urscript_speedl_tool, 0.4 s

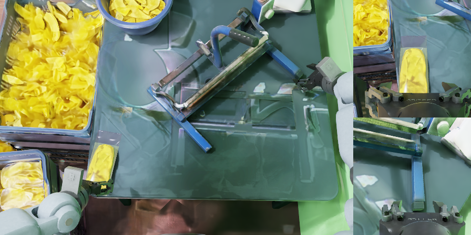R 431 1247 576, -20 83 53, 72 -24 65, 65. L -251 1208 210, 8 89 45, 98 1 -19, 102. Camera 1306, 0 95 32, 100 0 0

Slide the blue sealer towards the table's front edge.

speedl(in_tool([-0.003, 0.011, 0.003, -0.02, -0.02, -0.02]), a=5) # right
rq_move(95) # right
speedl(in_tool([-0.014, -0.003, 0.000, 0.02, -0.01, -0.03]), a=5) # left
rq_move(0) # left
